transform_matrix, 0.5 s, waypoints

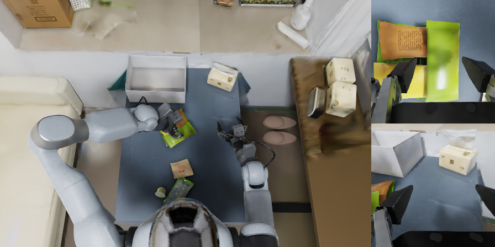R 521 -203 127, 91 27 -33, 28 -96 -2, 93. L 485 20 75, 15 -44 -88, -84 -53 13, 70. Camera 38 8 1307, 36 -2 -93, 1 -100 2
right matrix: 0.318 0.280 0.906 0.521 0.074 -0.960 0.271 -0.203 0.945 -0.019 -0.326 0.127; gripper: 0.093
left matrix: 0.529 -0.836 0.149 0.485 -0.720 -0.534 -0.443 0.020 0.450 0.127 -0.884 0.075; gripper: 0.070

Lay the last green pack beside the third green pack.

right matrix: 0.389 0.724 0.570 0.453 0.378 -0.690 0.618 -0.154 0.840 -0.024 -0.542 0.125; gripper: 0.092
left matrix: 0.526 -0.824 0.213 0.484 -0.708 -0.562 -0.428 0.139 0.472 0.074 -0.878 0.119; gripper: 0.071
